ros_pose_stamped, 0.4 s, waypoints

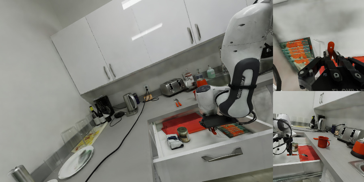R 550 7 -117, 8 -19 -98, 85 53 -4, 16. Camera 390 633 413, 77 -62 -14, -62 -68 -38
pose: {position: {x: 0.5504, y: 0.0071, z: -0.1167}, orientation: {x: 0.479, y: 0.871, z: -0.066, w: 0.081}}
gripper: {position: 0.0157}

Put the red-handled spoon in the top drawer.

pose: {position: {x: 0.5643, y: 0.0126, z: -0.1605}, orientation: {x: 0.475, y: 0.874, z: -0.052, w: 0.091}}
gripper: {position: 0.0000}
